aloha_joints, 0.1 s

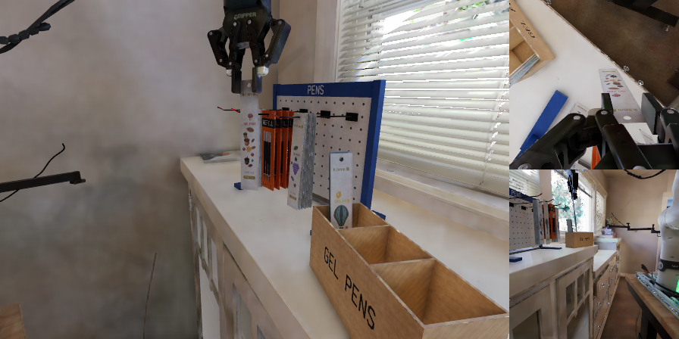R joints -10 -10 0 -104 -6 89 -29, 472 -113 282, -10 -8 -99, -35 94 -4, 33. Camera 163 -463 272, 66 70 -27, 73 -68 0
[-0.173, -0.173, 0.000, -1.810, -0.109, 1.561, -0.510, 0.38]

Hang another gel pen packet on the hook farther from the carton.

[-0.158, -0.228, 0.045, -1.917, -0.061, 1.642, -0.269, 0.21]
